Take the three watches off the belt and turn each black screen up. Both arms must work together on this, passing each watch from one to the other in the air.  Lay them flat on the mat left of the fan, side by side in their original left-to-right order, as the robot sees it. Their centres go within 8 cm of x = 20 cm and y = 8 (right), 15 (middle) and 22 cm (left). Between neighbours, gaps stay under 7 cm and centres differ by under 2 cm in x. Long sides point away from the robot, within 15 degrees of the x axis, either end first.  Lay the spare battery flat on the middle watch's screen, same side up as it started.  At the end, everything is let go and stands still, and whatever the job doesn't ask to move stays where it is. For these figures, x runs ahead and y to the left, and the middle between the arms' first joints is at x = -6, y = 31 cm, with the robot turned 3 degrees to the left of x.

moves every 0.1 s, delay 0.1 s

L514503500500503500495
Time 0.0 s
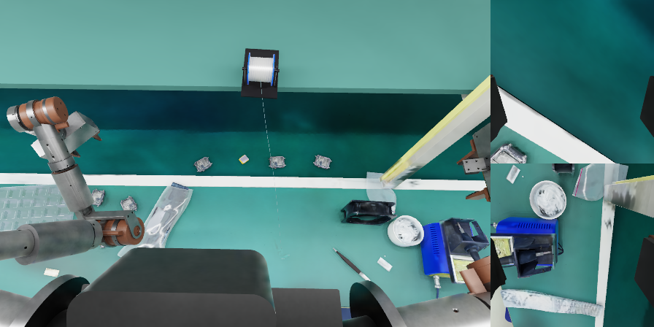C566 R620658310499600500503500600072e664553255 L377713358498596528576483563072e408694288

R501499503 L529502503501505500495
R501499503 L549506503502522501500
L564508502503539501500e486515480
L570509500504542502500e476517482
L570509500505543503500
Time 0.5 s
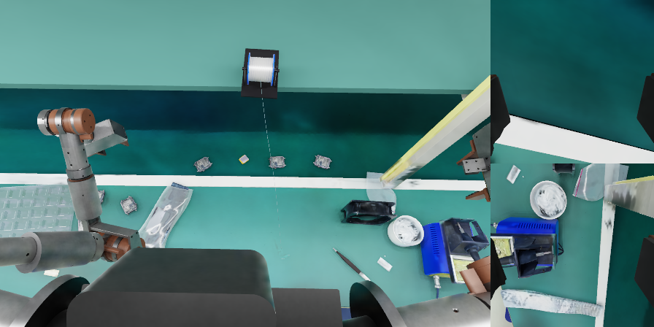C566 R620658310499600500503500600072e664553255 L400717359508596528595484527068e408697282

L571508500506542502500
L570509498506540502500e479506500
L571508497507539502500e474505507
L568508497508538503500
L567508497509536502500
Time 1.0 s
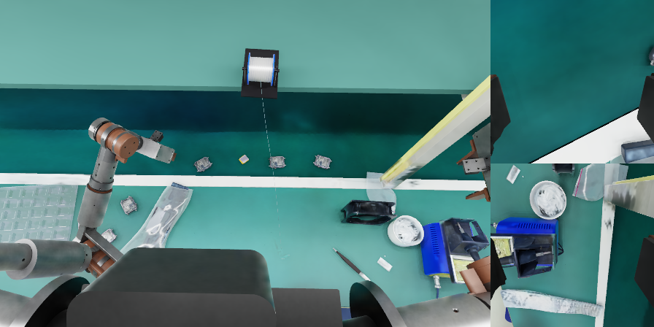C566 R620658310499600500503500600072e664553255 L438723357525593526587490451068e398701279

L567508497509535501500e488494521
L549508497507525501500e485494521
L531508500506516501500
L517503501503508500500
L505497501
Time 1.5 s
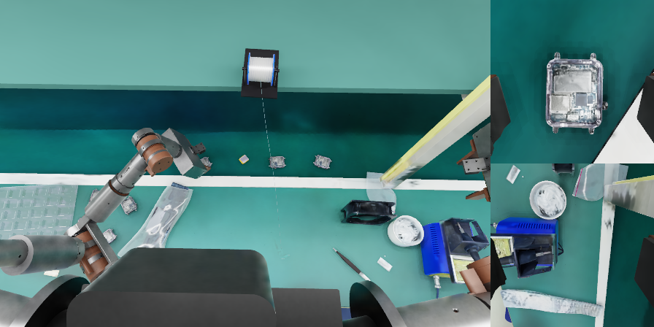C566 R620658310499600500503500600072e664553255 L464731353534592521554500416068e394699285

L503495502
L502496502
L502496502
L502496502
L502497502
L501498501
hold
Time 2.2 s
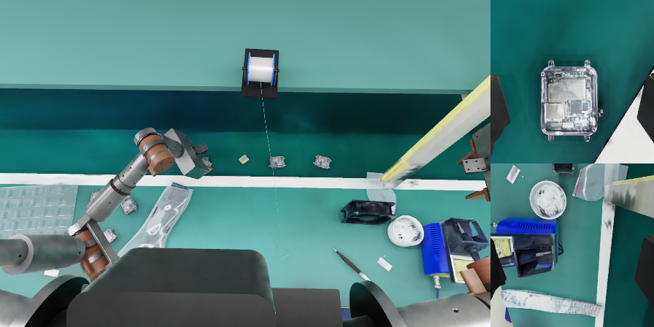C566 R620658310499600500503500600072e664553255 L465730353534592521554500416068e395699286

hold
hold
L500507502500501500492
L501513504500502500492
L500513503
L500512501e486500504
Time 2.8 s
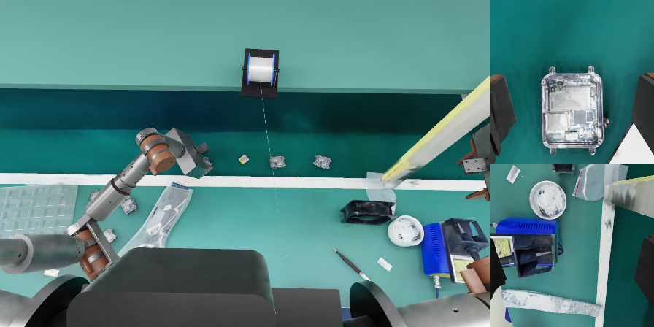C566 R620658310499600500503500600072e664553255 L466733355535591522552500415062e394699286

L500507499e488499505
L498502500
hold
hold
R489508499500502501500 L500500500500500500469
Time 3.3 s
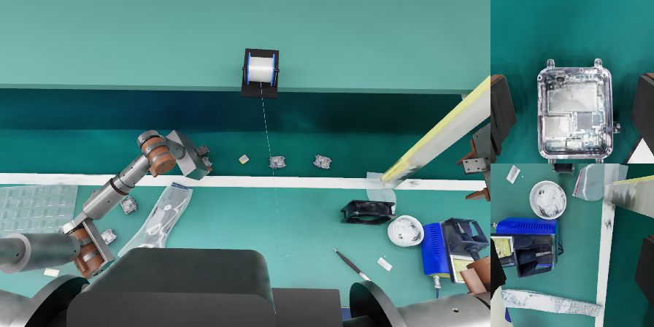C566 R620658310499600500503500600072e664553256 L465736355535591521552500415062e391699287

R479516497500504502500 L500501500500500500469
R468522498497519508500 L500501500500500500489
R459526500495535514500 L500500500500500500491e493498505
R456526502492539517500 L501493500500500499491e493497508
R457525503490540518500 L501486500500500499491
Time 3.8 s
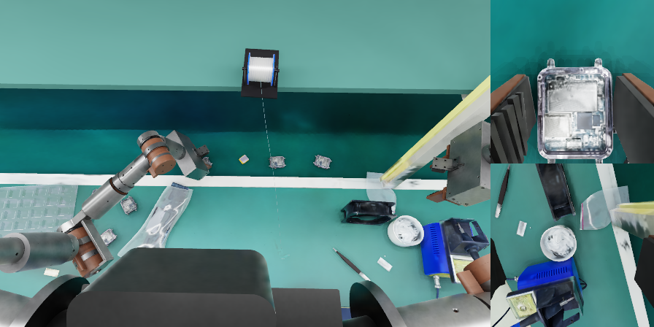C566 R604667311483599500540507591072e662553266 L465736355535591521552500415040e390699287

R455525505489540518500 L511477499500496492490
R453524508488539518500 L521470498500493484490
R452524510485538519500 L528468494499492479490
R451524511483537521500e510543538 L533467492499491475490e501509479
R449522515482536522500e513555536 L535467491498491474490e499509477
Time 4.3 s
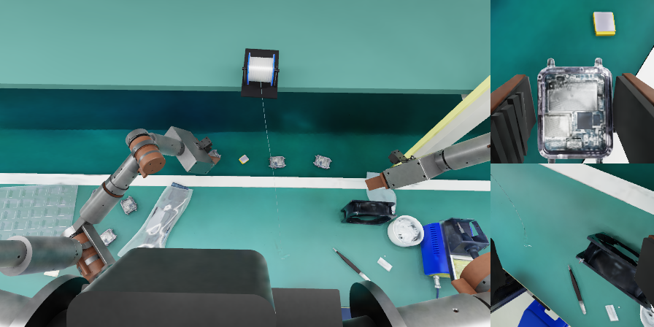C566 R577679318449586506582546534072e663565284 L475720354555579526559485421040e393701283

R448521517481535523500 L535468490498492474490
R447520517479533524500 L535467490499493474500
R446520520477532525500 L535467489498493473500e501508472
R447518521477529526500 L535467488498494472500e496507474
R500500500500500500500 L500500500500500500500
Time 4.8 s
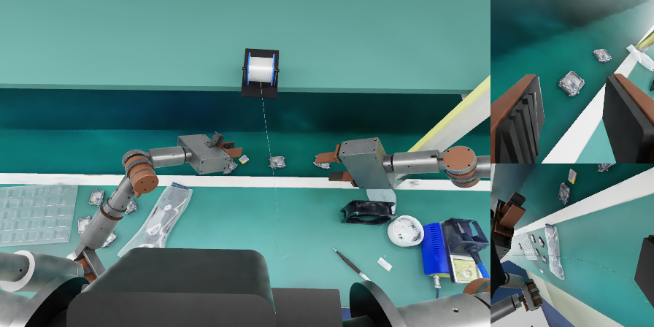C566 R547687331422559522550579464072e668599300 L494700350583543536554453431031e395705268

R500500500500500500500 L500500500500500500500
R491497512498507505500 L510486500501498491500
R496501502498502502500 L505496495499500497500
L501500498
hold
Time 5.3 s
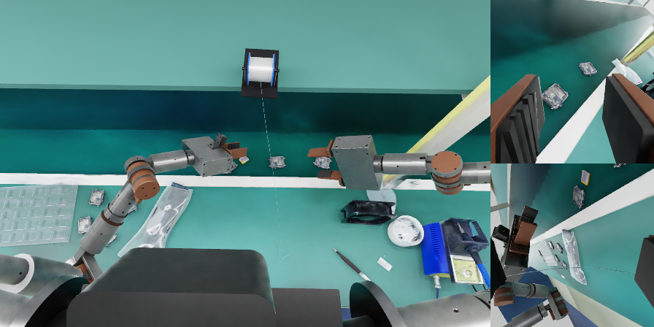C566 R544687333421556524544580458072e668609301 L496698349585538536552450431031e394706266

hold
hold
L497509500500501503537
L494517501501502507537
L487532503503506521517e480493534
L482544504504509533500e482487552
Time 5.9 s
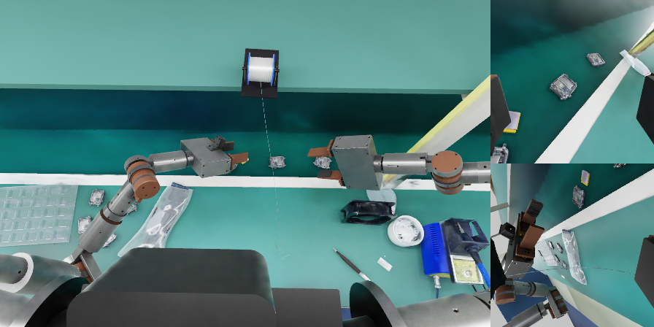C566 R544687333421556524544580458072e668609301 L494705349581547534555456429068e393705269

L480546505506510536500
L482544507506510535500
L489532504503507526500
L495520503502504516500
L499509502502502507500
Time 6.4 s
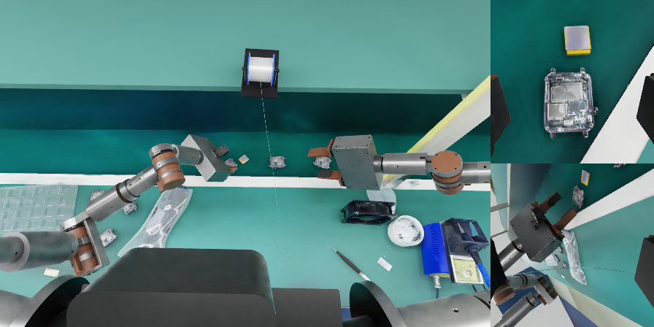C566 R544687333421556524544580458072e668609301 L485727352547583529558496418068e391698290

hold
hold
hold
L504507503500498500500
L509513506500496500500
L506514503
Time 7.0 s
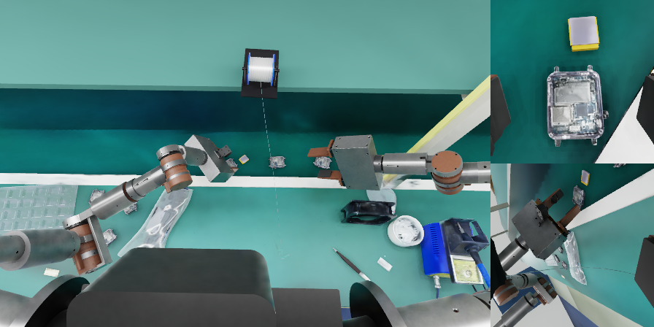C566 R544687333421556524544580458072e668609301 L486730353544584531558500419068e393697291

L502513500e496499504
L501508500e495498506
L499502501
hold
hold
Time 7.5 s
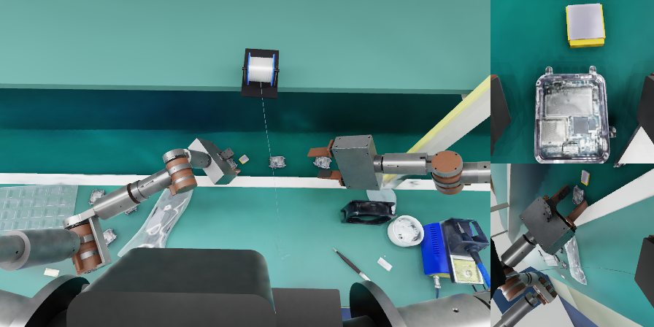C566 R544687333421556524544580458072e668609301 L487735353543585531559500419068e393697291

hold
R497500501 L500501500500500500462
R494500503500501501500 L500502500500500500462
R488500505497504504500 L500501500500500500483
R483501505494507507500 L500501500500500500491
R479503507492509510500 L502487499500499496491
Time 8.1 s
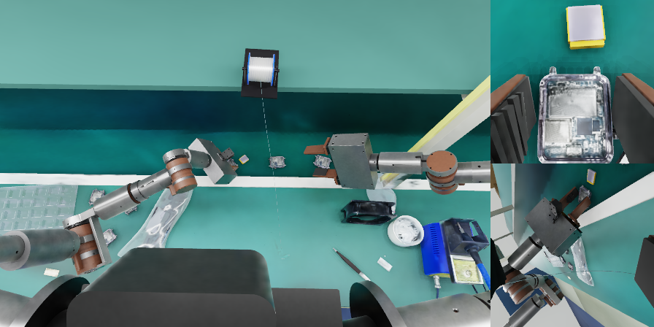C566 R541687335420553526538580454072e667614302 L487735353543584532559500419040e392698290

R476504508490511513500 L503475498499498493491e493499503
R474504509489513514500e491548501 L512457494498495477490e484509486
R472502511489514516500e486548501 L519441492499492462490
R472502508490512515500 L520437488498491458490
R474503507490511514500 L520442485498492459490
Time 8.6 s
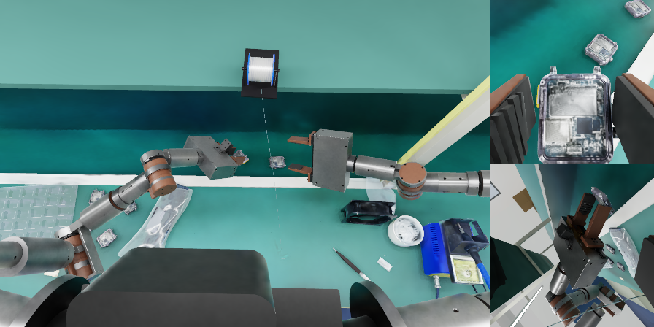C566 R527687341415537537504575434072e663637303 L495712351572560535560472425040e388701282

R479501504492509512500 L520441487499492460490
R484500501493508510500 L521443485498492461490
R488499500495505507500 L521464490498494472490
R491499499497503505500 L520484495499496482490e509501485
R496499499498502502500 L511493497500498491490e501500497
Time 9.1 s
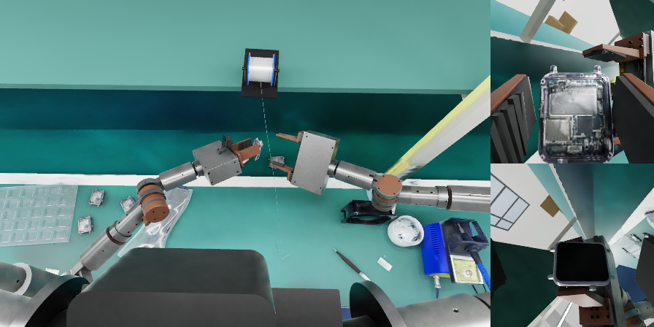C566 R518687344415526546480565427072e656655300 L506684345589504546538436433040e392707257

L503499498
hold
hold
hold
R492502501501499501500
R485505503
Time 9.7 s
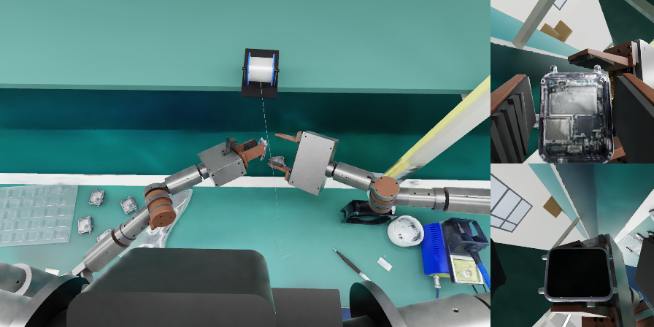C566 R517687344415525547479564427072e654657300 L508683344589500546535434434040e392707257

R484503502
R484499500
R490499500
R497499500
hold
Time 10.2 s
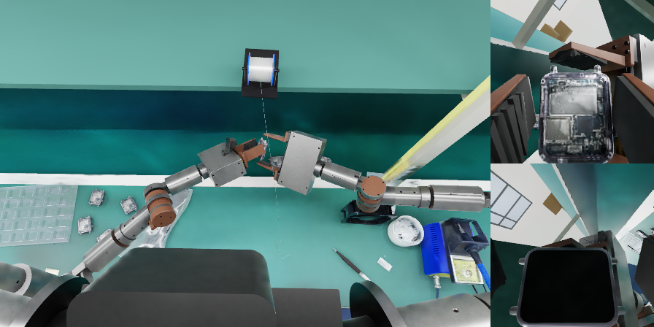C566 R510688344415524546479564427072e649660303 L508683344589500546535434434040e392707257

hold
hold
R501501500500500500466
R502502501499500500466
R501502501499500500486
R500500500500500500490
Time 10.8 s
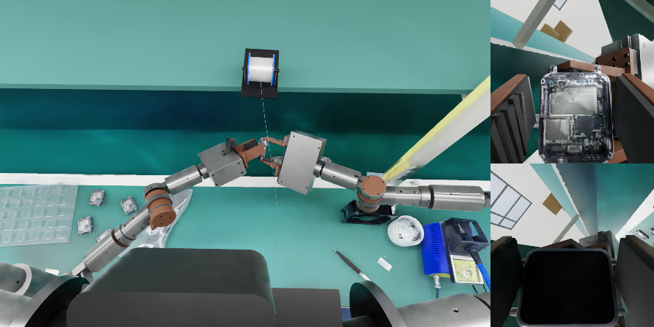C566 R510688344415524546479564426049e649660304 L508683344589500546535434434040e392707257

R500500500500501500490
R500500500500500500490
hold
hold
hold
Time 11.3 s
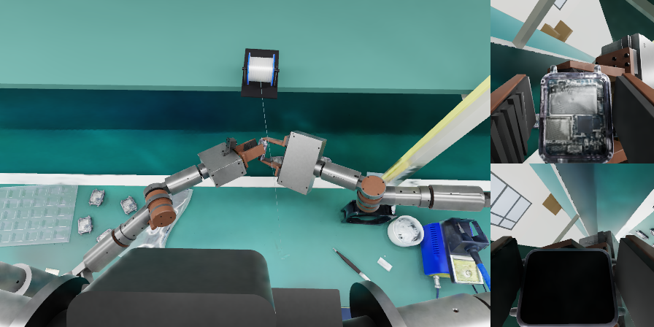C566 R510688344415525546479564426049e649660304 L508683344589500546535434434040e392707257

L500500500500500500528
L500500500500500500528
L500500500500500500512
hold
hold
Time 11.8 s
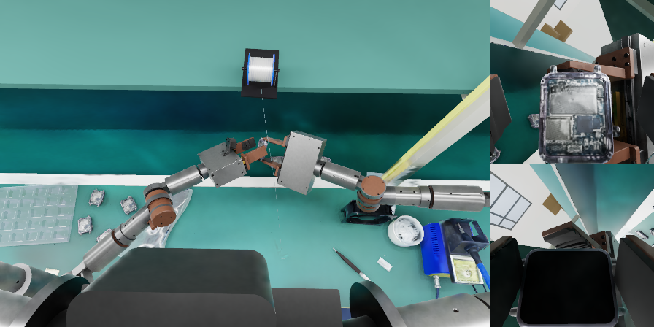C566 R510688344415525546479564426049e650661302 L508683344589500546535434434068e392707257

hold
R510504498503497499490 L496499500
R519507496507494498490 L492497500
R521510487518485492490 L488501501501502504500
R519510478528477488490 L485506503502504507500
R514513474532475487490 L492517508504508512500e463492548
R509518472533475487490 L500526511505511517500e463484564
